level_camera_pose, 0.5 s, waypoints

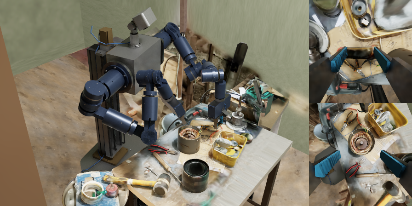R 127 1073 1437, 37 90 21, 48 0 -88, 81. L 355 1196 1542, 6 100 -5, -65 0 -76, 54. Base. Head 5 58. Camera 1295, 0 56 83, 100 0 0
R532768609537590521548500412081 L589799635506600495435500424054 B500500500 E500500

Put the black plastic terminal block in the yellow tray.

R532768609537591520547500412080 L589797634505600493431498428013 E499499
